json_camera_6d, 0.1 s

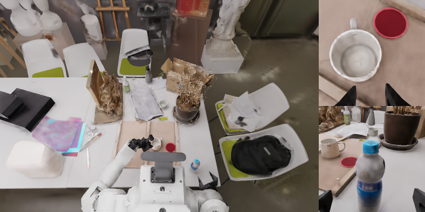R 325 504 1311, -37 -70 62, 93 -33 19, 89. L -71 324 1501, 58 21 79, 48 70 -53, 32. Camera 1552, 1 -57 -82
{"right": {"position": [0.325, 0.504, 1.311], "rotation": [-0.068, -0.641, -0.765, 0.926, -0.325, 0.191], "gripper": 0.089}, "left": {"position": [-0.071, 0.324, 1.501], "rotation": [0.661, -0.686, -0.304, 0.479, 0.697, -0.533], "gripper": 0.032}}

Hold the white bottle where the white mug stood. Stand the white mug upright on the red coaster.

{"right": {"position": [0.321, 0.507, 1.330], "rotation": [-0.042, -0.621, -0.783, 0.924, -0.323, 0.206], "gripper": 0.089}, "left": {"position": [-0.061, 0.324, 1.503], "rotation": [0.695, -0.660, -0.286, 0.451, 0.709, -0.542], "gripper": 0.034}}
